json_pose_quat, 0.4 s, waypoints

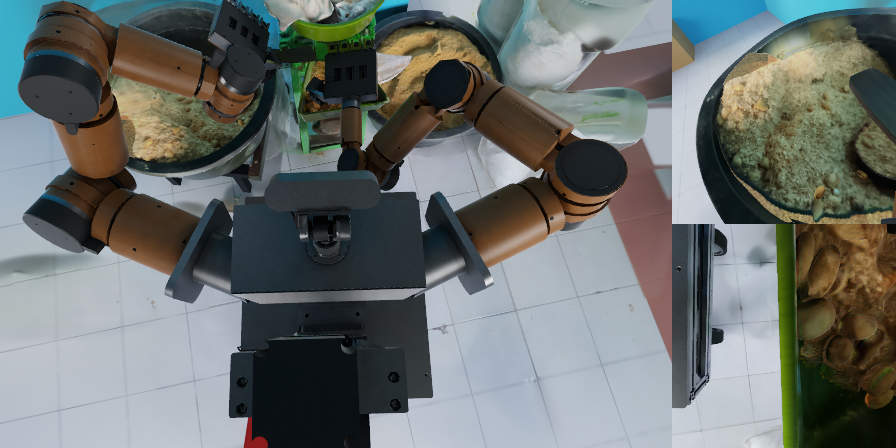R 438 -35 614, 19 5 -98, -79 61 -12, 23, tips -98 -80 142, -87 -100 140, -62 -115 138, -37 -90 42, -19 -109 34. L 473 228 665, -7 47 -88, 91 39 13, 25, tips -95 79 145, -99 117 144, -61 115 140, -37 91 42, -18 109 36. Camera -221 -20 1591, 25 0 -97, -3 -100 -1
{"right": {"position": [0.438, -0.035, 0.614], "rotation": [0.094, -0.444, 0.891, -0.020], "gripper": 0.023, "thumb": [-0.098, -0.080, 0.142], "index": [-0.087, -0.100, 0.140], "middle": [-0.062, -0.115, 0.138], "ring": [-0.037, -0.090, 0.042], "little": [-0.019, -0.109, 0.034]}, "left": {"position": [0.473, 0.228, 0.665], "rotation": [0.162, -0.522, -0.817, -0.184], "gripper": 0.025, "thumb": [-0.095, 0.079, 0.145], "index": [-0.099, 0.117, 0.144], "middle": [-0.061, 0.115, 0.140], "ring": [-0.037, 0.091, 0.042], "little": [-0.018, 0.109, 0.036]}}

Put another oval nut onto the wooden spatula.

{"right": {"position": [0.437, -0.035, 0.611], "rotation": [0.084, -0.443, 0.892, -0.015], "gripper": 0.008, "thumb": [-0.098, -0.082, 0.140], "index": [-0.086, -0.097, 0.134], "middle": [-0.052, -0.100, 0.130], "ring": [-0.038, -0.091, 0.042]}, "left": {"rotation": [0.161, -0.518, -0.819, -0.186], "gripper": 0.023, "thumb": [-0.094, 0.078, 0.145], "index": [-0.100, 0.118, 0.144], "middle": [-0.060, 0.115, 0.141], "little": [-0.019, 0.109, 0.035]}}
